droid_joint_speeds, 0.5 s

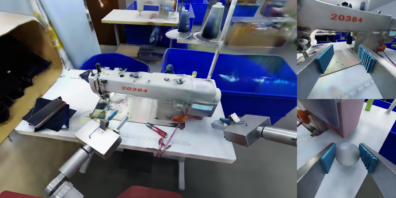R joints 125 -81 84 90 -142 79 -28, 464 -246 56, 59 49 -65, 64 -77 0, 45. L joints -56 -92 127 -127 48 12 -28, 397 183 114, 92 -38 -3, -38 -92 2, 50. Torso joints 0. Base. Head 9 46. Camera 56 10 586, 69 10 -72, 15 -99 0

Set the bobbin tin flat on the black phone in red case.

[0.05, 0.06, 0.00, 0.41, 0.05, 0.35, 0.26, 0.53, 0.00, 0.00, 0.00, 0.00, 0.00, 0.00, 0.00, 0.32, 0.000, 0.000, 0.000, 0.000, 0.00, 0.00]
